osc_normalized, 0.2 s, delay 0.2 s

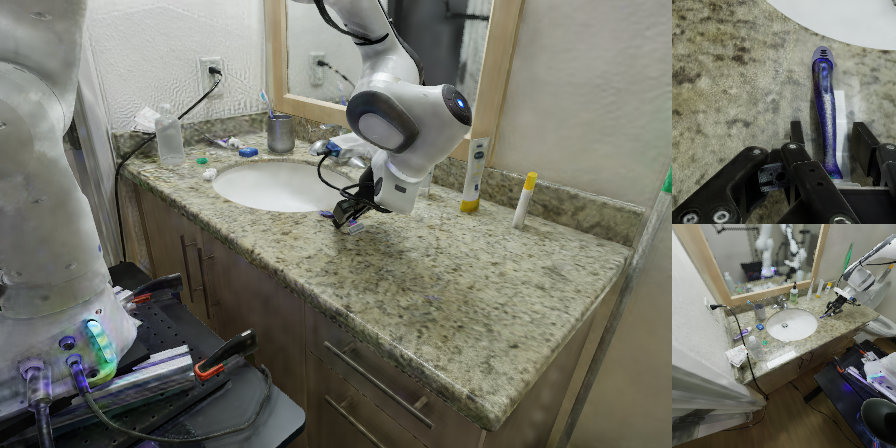R 490 -75 15, 3 64 -77, 100 -5 0, 39. Camera -88 -580 388, 66 61 -45, 68 -73 2

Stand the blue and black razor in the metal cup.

[-0.004, -0.001, 0.000, 0.000, 0.000, 0.000, 0.10]
